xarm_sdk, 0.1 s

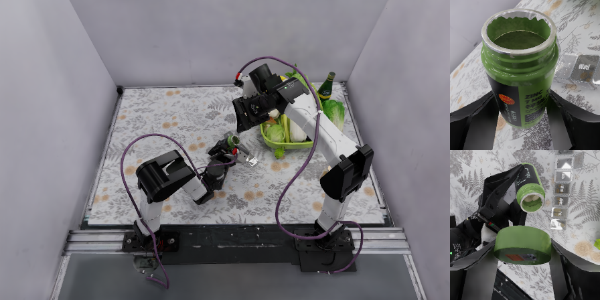R 323 -34 250, 31 51 -80, 59 -77 -26, 49. L 349 38 85, 95 -30 -5, -27 -75 -60, 49. Camera -197 11 943, 52 3 -85, 0 -100 -3
right.set_servo_cartesian([323.3, -34.1, 249.8, -162.2, -32.6, 27.7])
right.set_gripper_position(448)
left.set_servo_cartesian([349.0, 37.7, 85.2, -94.5, -52.6, -103.8])
left.set_gripper_position(450)

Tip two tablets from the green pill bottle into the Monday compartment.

right.set_servo_cartesian([323.3, -26.5, 212.5, -162.7, -27.0, 28.4])
right.set_gripper_position(66)
left.set_servo_cartesian([352.0, 25.5, 117.5, -84.6, -55.5, -113.4])
left.set_gripper_position(58)
